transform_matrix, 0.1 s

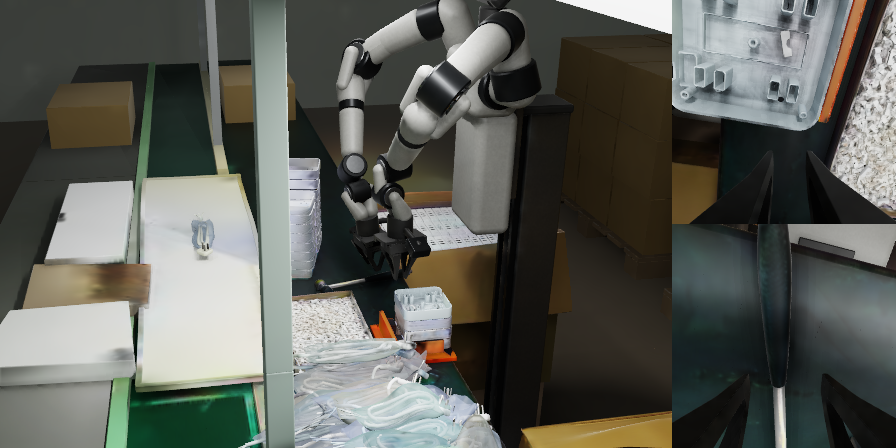R 212 -110 58, -16 -4 -99, -21 98 0, 44. L 213 136 144, 0 8 -100, 99 17 1, 21. Camera 679 1745 944, -18 -91 -38, -98 20 0
right matrix: -0.964 -0.212 -0.163 0.212 -0.209 0.977 -0.035 -0.110 0.166 0.000 -0.986 0.058; gripper: 0.044
left matrix: -0.168 0.986 -0.004 0.213 0.982 0.168 0.084 0.136 0.083 0.011 -0.996 0.144; gripper: 0.021

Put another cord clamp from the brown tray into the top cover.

right matrix: -0.964 -0.211 -0.162 0.212 -0.208 0.977 -0.035 -0.110 0.166 0.000 -0.986 0.058; gripper: 0.045
left matrix: -0.133 0.991 -0.012 0.222 0.988 0.134 0.083 0.124 0.084 -0.001 -0.996 0.143; gripper: 0.022
